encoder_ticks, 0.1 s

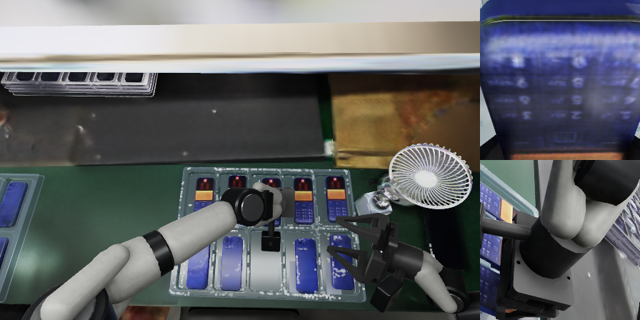R joints 27 66 22 -120 15 -48 -46, 389 -191 215, 37 90 -21, 61 -7 79, 72. L joints -59 2 -78 -61 -59 -24 -51, 501 -78 55, 31 -5 -95, 4 100 -4, 51. Camera 305 -25 772, 39 4 -92, 2 -100 -3
2352,2796,2299,684,2219,1507,1529,72,1381,2073,1162,1349,1374,1774,1470,51

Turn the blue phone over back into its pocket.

2352,2796,2299,684,2219,1507,1529,72,1348,2210,1192,1210,1494,1797,1509,41
